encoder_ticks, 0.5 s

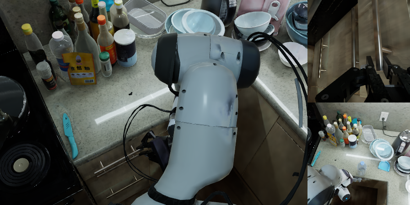R joints -7 55 4 -126 98 133 -56, 398 126 -85, 14 75 -65, 69 40 61, 21. Camera -118 73 1030, 55 0 -83, 1 -100 0
1971,2677,2089,611,3168,3560,1416,21

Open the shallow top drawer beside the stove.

2021,2642,2070,592,3093,3623,1581,20
